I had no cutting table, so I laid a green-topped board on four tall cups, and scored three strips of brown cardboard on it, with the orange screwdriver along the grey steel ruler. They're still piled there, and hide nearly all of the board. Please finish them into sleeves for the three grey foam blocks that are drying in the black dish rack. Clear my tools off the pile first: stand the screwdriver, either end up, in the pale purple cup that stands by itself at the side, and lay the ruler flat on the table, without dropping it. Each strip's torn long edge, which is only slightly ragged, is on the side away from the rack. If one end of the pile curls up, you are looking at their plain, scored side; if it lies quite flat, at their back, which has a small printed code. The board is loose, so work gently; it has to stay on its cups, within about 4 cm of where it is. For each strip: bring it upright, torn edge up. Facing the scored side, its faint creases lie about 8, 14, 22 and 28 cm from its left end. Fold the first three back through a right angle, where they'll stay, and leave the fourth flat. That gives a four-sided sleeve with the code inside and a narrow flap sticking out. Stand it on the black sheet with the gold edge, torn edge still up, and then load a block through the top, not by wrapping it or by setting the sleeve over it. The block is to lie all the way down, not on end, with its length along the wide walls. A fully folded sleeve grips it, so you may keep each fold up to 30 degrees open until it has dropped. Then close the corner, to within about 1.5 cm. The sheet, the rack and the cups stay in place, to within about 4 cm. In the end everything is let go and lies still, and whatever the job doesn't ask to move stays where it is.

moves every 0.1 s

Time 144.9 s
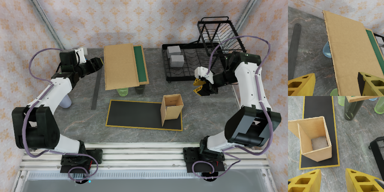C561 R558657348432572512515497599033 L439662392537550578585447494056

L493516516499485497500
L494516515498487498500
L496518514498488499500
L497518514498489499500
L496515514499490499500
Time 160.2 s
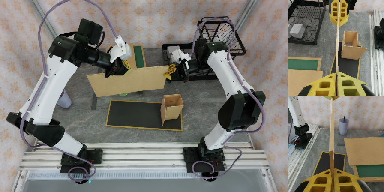C561 R521638353405529488488501599002 L488623348578562513518499402002

hold
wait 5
L500500501500500500540
L500500501500500500540
L500500501499500500526
hold
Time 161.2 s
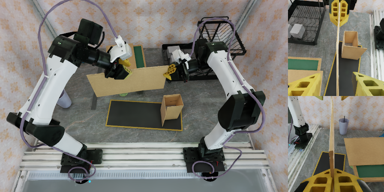C561 R521638353405529488488501599002 L488623348578562513518499402042

hold
hold
hold
L500488500500500500500
L500473499501500499500
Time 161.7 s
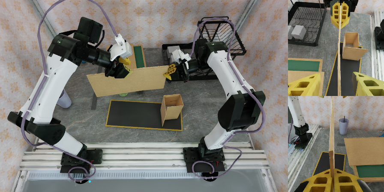C561 R521638353405529488488501599002 L489620349578561514518501402042

R500496501 L497463498
R500491501 L494465495499500500500
R492490501500504500498 L482482499495494501500
R483493499498508501498 L469499504492487502500
R476496497497511501498 L459509509490481502500
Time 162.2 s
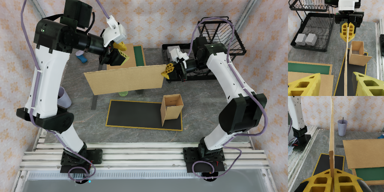C561 R517637352405528490490502599002 L484607353579557523525504403042

R474492500500515501498 L456506511492479502500
R473489509503518501498 L455500510496478501500
R473491515502520501498 L454497511498477501500
R472492518502522502498 L454498512499477501500
R473491519503523502498 L455496516501477501500
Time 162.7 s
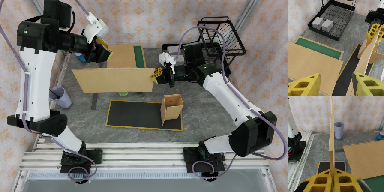C561 R505637349404528501502505600002 L467608360569561540551498414042

R472489518504526502498 L455497519501476501500
R472486519505530503498 L455496520501476501500
R472486519506534503498 L455495519501476501500
R473485521506537503498 L454495519502476501500
R474483524506540504498 L454494519502476501500
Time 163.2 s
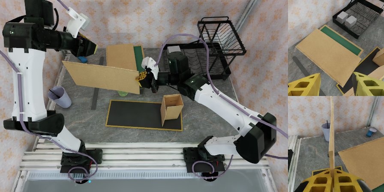C561 R489638347408532522525504597002 L451609369554562557574497433042

R476482527506541505498 L454493519503476501500
R478482529506542505498 L454493519502476501505
R479484531506543506498 L454493521503475502505
R478482533506544506498 L455495522503475502500
R479474532507544508498 L457501523502475502500
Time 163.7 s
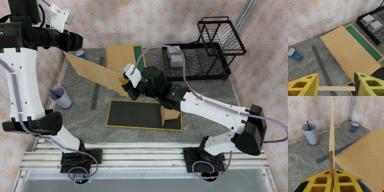C561 R474641346422537551554500584002 L435607375536562570590498456046

R480469531508544510498 L466514520501481502500
R482469530508544510498 L475528516501488501500
R487476527507541510498 L483534509501493501500
R493482525505538509498 L489520504506495502500
R500488522504533507498 L493504502511497503500
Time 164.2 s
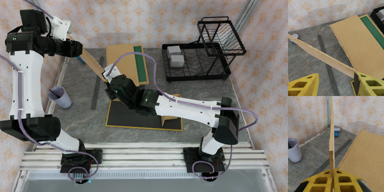C561 R461639349443533575579497561002 L429623379528568568594494467046

R505489520503528506498 L494496502511497503500
R506491516503525505498 L494492502510498503500
R506492514503523505498 L495490502508498503500
R504493512503521504498 L495491500506498502500
R504495511503519503498 L495492499505498502500
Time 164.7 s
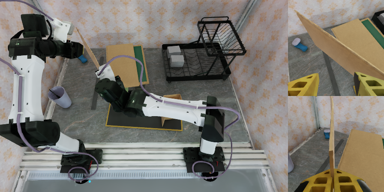C561 R457639351456532584588498547002 L428624380528564571594496467046

R505495511503518503498 L495493498505498502500
R505495510503518503498 L495493497504498502500
R505495509503517503498 L495494497504498502500
R507495508503516503498 L496495499503498502500
R510495508503514503498 L497499500
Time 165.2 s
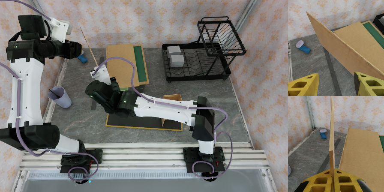C561 R454640351464533587592498539002 L427622379525561575595499469046

R512494509504512503498 L499501501
R511492509504511503498 L500502501
R510492508504510503498 L500502500
R510492509504510503498
R509493508504509502498
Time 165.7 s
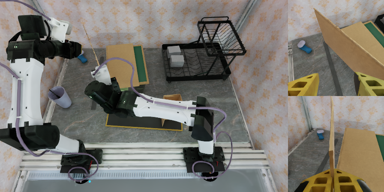C561 R456640352467532589594499535002 L427622380524561575595500469046

R508494507504507502498
R506495505503505501498
R503496503502503502498
R501497502
R500498501
